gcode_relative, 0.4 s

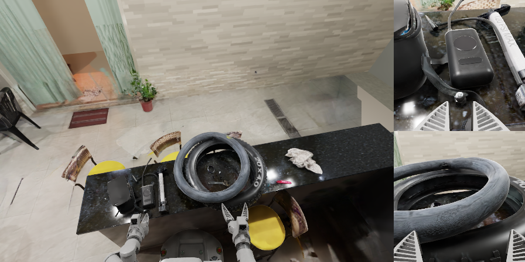R 359 -264 156, 94 -1 -35, -1 -100 0, 119. L 350 275 48, 73 7 -68, 9 -100 -1, 28. Camera -57 -53 1269, 67 -1 -75, -2 -100 -1

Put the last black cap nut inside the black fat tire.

T2 G91 G1 X16.3 Y1.9 Z-14.7 A0.0 B0.0 C0.0 S28.9
